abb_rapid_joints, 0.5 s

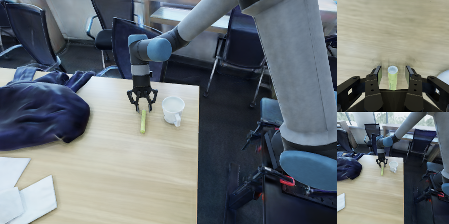R joints -215 -50 96 -115 -72 39, 572 -144 23, -10 46 -88, -98 -21 1, 42. Camera 393 330 576, 9 -64 -76, -99 -15 1
MoveAbsJ [-215.2,-50.3,96.5,-114.7,-71.6,39.5], vmax, fine, tool0;
g_MoveTo 41.7;

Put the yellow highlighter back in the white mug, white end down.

MoveAbsJ [-207.7,-59.3,107.6,-131.6,-82.1,50.0], vmax, fine, tool0;
g_MoveTo 41.9;
